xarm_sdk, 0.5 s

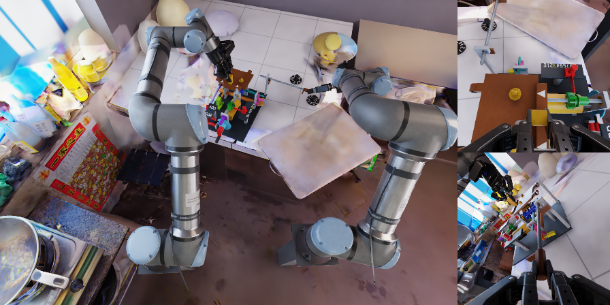R 672 -388 150, 7 94 -35, 63 -31 -71, 17. L 734 -7 197, -23 -44 -87, -89 46 0, 21. Camera -122 18 1068, 47 0 -89, -4 -100 -2
right.set_servo_cartesian([672.0, -388.2, 150.1, -116.1, -37.9, 12.5])
right.set_gripper_position(166)
left.set_servo_cartesian([734.0, -7.4, 197.1, 179.9, -29.7, -117.5])
left.set_gripper_position(207)

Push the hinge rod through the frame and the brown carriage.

right.set_servo_cartesian([680.8, -370.7, 150.4, -116.1, -37.9, 12.5])
right.set_gripper_position(2)
left.set_servo_cartesian([733.7, -7.4, 195.1, 179.8, -29.8, -117.4])
left.set_gripper_position(1)
